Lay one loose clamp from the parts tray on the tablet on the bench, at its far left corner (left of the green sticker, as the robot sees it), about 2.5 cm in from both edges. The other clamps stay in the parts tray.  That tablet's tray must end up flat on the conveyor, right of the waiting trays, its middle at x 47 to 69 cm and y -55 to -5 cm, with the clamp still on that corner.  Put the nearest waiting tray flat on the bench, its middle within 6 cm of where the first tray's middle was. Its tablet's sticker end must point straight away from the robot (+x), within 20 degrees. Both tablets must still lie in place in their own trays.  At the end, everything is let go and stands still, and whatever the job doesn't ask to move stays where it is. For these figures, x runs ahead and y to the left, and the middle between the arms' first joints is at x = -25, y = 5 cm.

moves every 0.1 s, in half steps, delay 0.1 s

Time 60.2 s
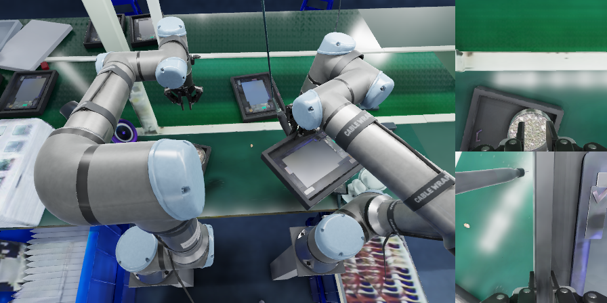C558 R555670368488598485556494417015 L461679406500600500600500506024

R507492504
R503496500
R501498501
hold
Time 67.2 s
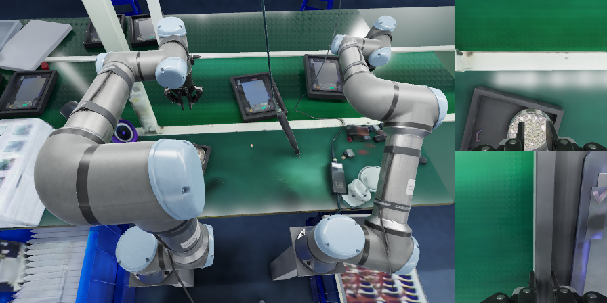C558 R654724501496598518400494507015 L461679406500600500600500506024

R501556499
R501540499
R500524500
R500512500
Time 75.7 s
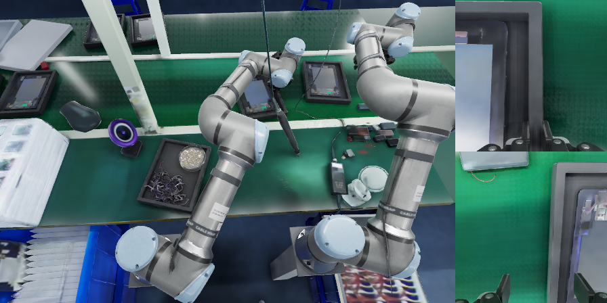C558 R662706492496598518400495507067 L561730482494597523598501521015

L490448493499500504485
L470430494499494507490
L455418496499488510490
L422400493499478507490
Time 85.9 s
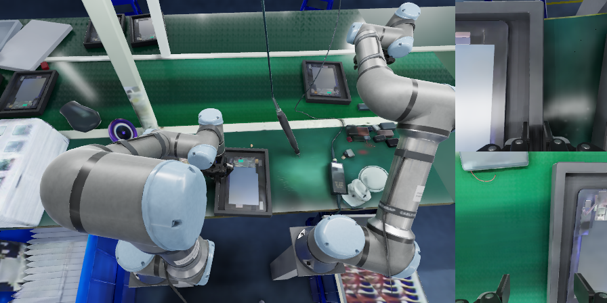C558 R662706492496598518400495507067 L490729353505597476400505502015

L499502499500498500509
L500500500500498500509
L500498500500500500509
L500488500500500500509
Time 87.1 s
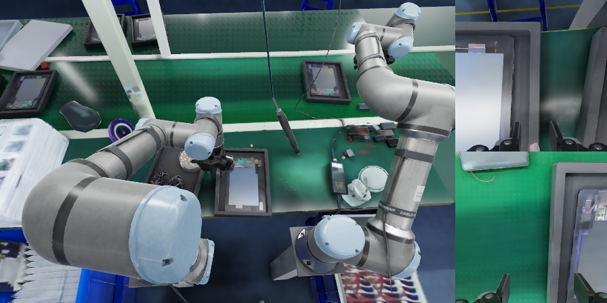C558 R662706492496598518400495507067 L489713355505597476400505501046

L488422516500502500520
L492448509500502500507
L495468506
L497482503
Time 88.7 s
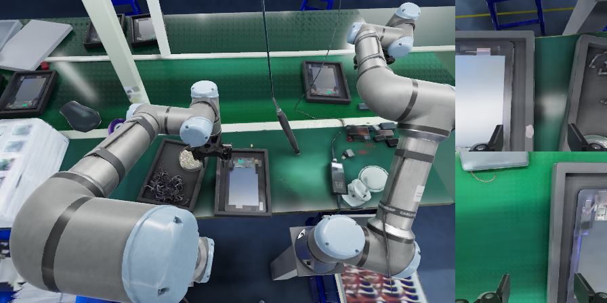C558 R662706492496598518400495507067 L487704357505597476400505501066

hold
hold
hold
hold
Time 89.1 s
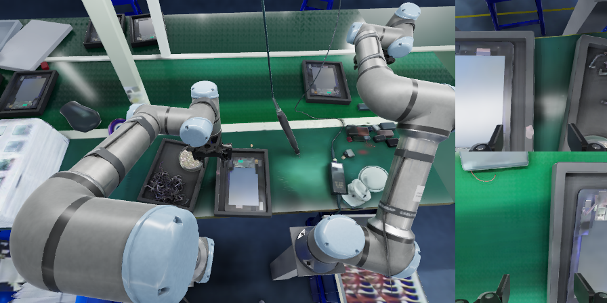C558 R662706492496598518400495507067 L487704357505597476400505501066

done
